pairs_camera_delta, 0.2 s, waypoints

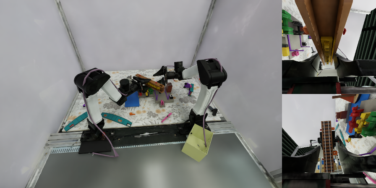R 102 -109 866, -99 5 17, 14 77 62, 66. L 54 -79 830, 74 -49 45, -10 -75 -65, 48. Camera 707, 0 -73 -69

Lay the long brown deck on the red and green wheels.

R: position x=-13 y=+2 z=-8 rotation rx=+1.4 ry=-5.0 rz=-2.1 grip=+1 | L: position x=+0 y=+0 z=-1 rotation rx=+0.0 ry=+0.1 rz=+0.0 grip=-43
